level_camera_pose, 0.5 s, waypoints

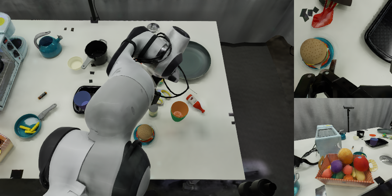R -35 828 412, -44 86 -28, -55 -1 83, 87. Camera 974, 0 89 45, 100 0 0
R491707353456586472445499583087

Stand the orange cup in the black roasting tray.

R535710347498600496419500559088
